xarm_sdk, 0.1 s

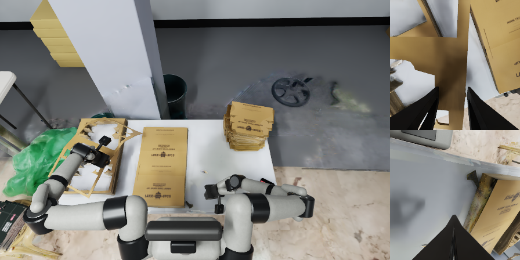R 256 -78 82, 2 50 -86, -20 85 49, 0. L 392 429 227, 22 -12 -97, -44 -90 1, 37. Camera -81 -35 1260, 53 1 -85, -1 -100 -1
right.set_servo_cartesian([256.3, -77.6, 82.1, 150.4, 6.8, -170.3])
right.set_gripper_position(0)
left.set_servo_cartesian([391.9, 429.3, 227.3, 179.2, -14.5, -25.8])
left.set_gripper_position(346)

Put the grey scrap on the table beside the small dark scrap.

right.set_servo_cartesian([251.0, -66.2, 81.2, 149.5, 8.6, -167.6])
left.set_servo_cartesian([403.5, 433.8, 225.7, 180.2, -14.6, -22.6])
left.set_gripper_position(223)
